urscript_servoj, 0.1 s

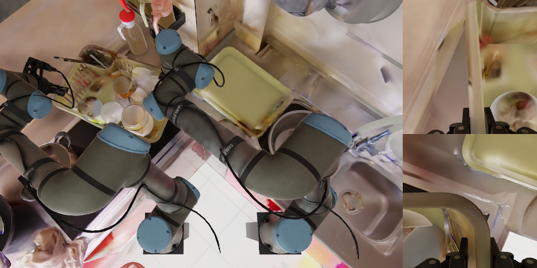R joints -43 -112 -80 -78 91 70, 526 156 226, -1 -1 -100, -38 -93 1, 24. L joints -34 -108 -91 -66 67 77, 544 617 225, 38 -16 -91, -37 -93 1, 18. Camera 32 32 1218, 30 4 -95, 0 -100 -4
servoj([-0.7419, -1.9470, -1.3973, -1.3696, 1.5959, 1.2181]) # right
rq_move(184) # right
servoj([-0.5925, -1.8798, -1.5806, -1.1570, 1.1748, 1.3413]) # left
rq_move(203) # left

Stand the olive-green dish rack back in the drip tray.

servoj([-0.7412, -1.9336, -1.3499, -1.4246, 1.5964, 1.2177]) # right
rq_move(255) # right
servoj([-0.5934, -1.8574, -1.5410, -1.2113, 1.1741, 1.3401]) # left
rq_move(254) # left
